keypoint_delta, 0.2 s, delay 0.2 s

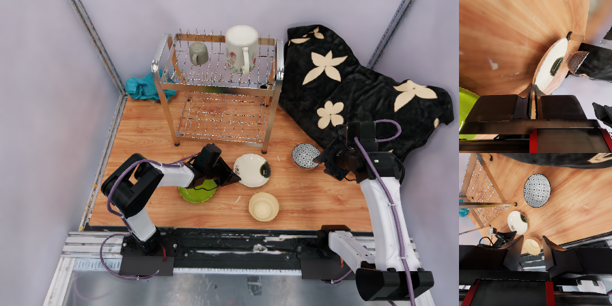R 282 723 388, -4 82 57, 73 41 -54, 44. L 14 916 432, 61 70 37, 61 -72 35, 5. Camera 942, -1 86 51, 100 2 0

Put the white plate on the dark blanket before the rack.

R500500500503502498497498502 L501499498500502495506495499
